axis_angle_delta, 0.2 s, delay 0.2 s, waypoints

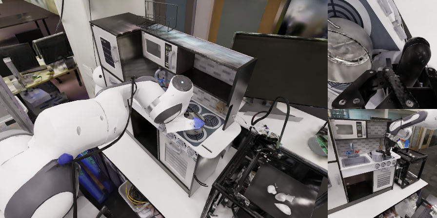R 631 20 585, 26 26 -93, -72 69 -1, 39. Camera 109 -306 1237, 60 43 -68, 58 -81 0

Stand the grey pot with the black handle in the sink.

position: 0.0 -0.1 0.1; rotation: 0.88 0.38 0.27 0.5; gripper: 3.9
